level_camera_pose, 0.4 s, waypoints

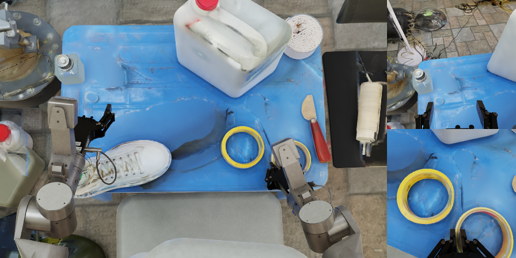R 194 1247 138, -21 81 55, 93 -1 37, 7. L -212 1056 235, 11 57 81, 99 -2 -12, 70. Camera 1271, 0 98 18, 100 0 0
R548812285479581555593499537007 L447764309511557581599498488070

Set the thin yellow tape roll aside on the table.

R548813285478581554593500537033
